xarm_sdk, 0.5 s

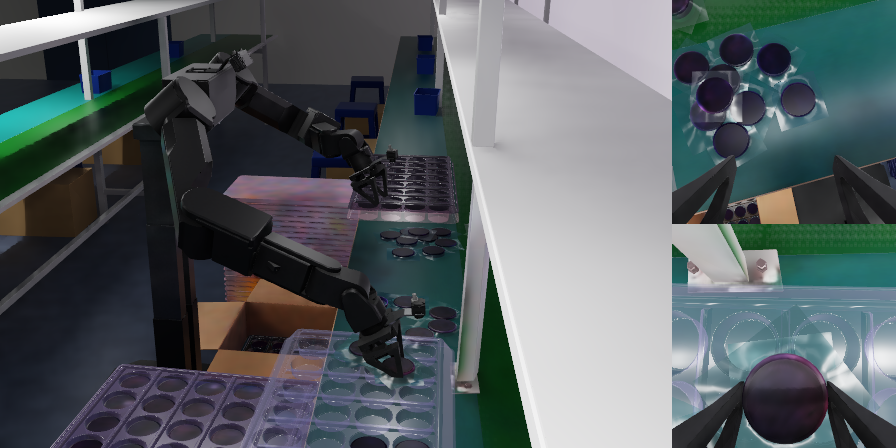R 505 -568 59, 50 1 -87, -1 -100 -1, 62. L 432 159 153, 49 -14 -86, -26 -97 1, 75. Camera 518 -1829 799, -10 93 -34, 99 10 0
right.set_servo_cartesian([504.6, -568.3, 59.5, -179.3, -29.8, -0.6])
right.set_gripper_position(529)
left.set_servo_cartesian([432.4, 159.3, 152.6, 179.7, -30.4, -14.9])
left.set_gripper_position(638)

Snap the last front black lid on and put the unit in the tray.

right.set_servo_cartesian([505.8, -566.3, 59.0, -179.9, -29.4, 0.3])
right.set_gripper_position(430)
left.set_servo_cartesian([432.7, 159.3, 152.8, 179.7, -30.4, -14.9])
left.set_gripper_position(644)
